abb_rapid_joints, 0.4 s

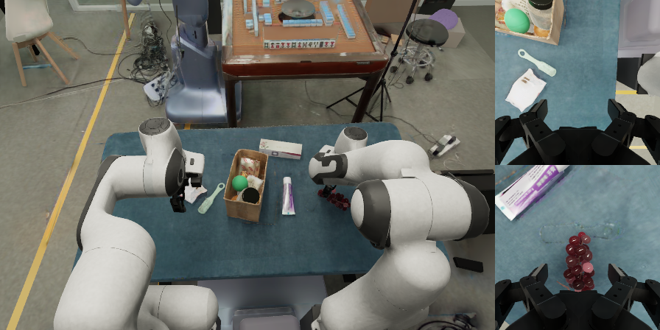R joints 12 6 -15 -143 2 148 -103, 470 -277 106, 0 0 -100, 80 -60 0, 85. L joints 0 -41 0 -154 -1 112 45, 327 249 303, -1 -2 -100, -100 -1 1, 85. Camera -125 45 1134, 57 1 -82, 0 -100 -1
T_ROB_R: MoveAbsJ [12.4,5.7,-15.0,-142.9,2.5,148.3,-102.9], vmax, fine, tool0;
T_ROB_R: g_MoveTo 85.0;
T_ROB_L: MoveAbsJ [0.0,-40.7,0.4,-153.8,-0.7,112.4,44.9], vmax, fine, tool0;
T_ROB_L: g_MoveTo 84.9;

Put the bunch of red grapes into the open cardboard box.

T_ROB_R: MoveAbsJ [12.0,10.7,-14.2,-142.7,5.3,152.8,-104.0], vmax, fine, tool0;
T_ROB_R: g_MoveTo 84.8;
